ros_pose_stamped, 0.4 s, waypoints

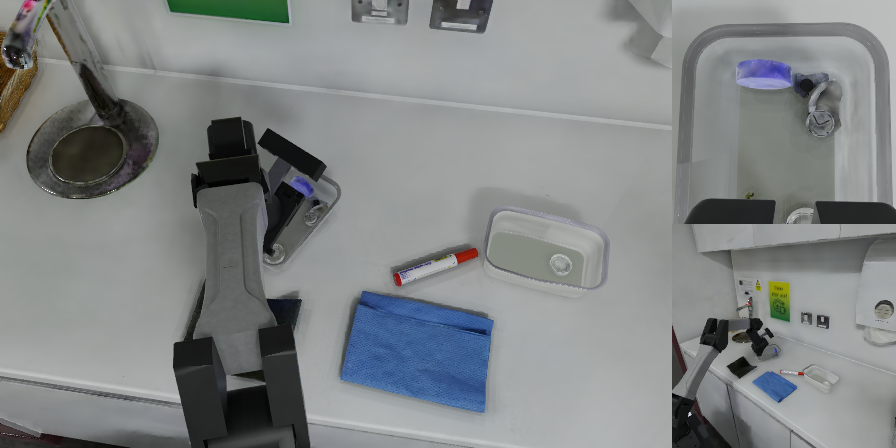R 509 191 20, 40 -12 -91, -39 -92 -5, 0. Camera 152 6 750, 49 11 -86, 21 -98 0
pose: {position: {x: 0.5086, y: 0.1912, z: 0.0201}, orientation: {x: 0.956, y: -0.201, z: 0.212, w: 0.017}}
gripper: {position: 0.0005}

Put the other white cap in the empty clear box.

pose: {position: {x: 0.5096, y: 0.1816, z: 0.1066}, orientation: {x: 0.944, y: -0.201, z: 0.260, w: -0.016}}
gripper: {position: 0.0000}
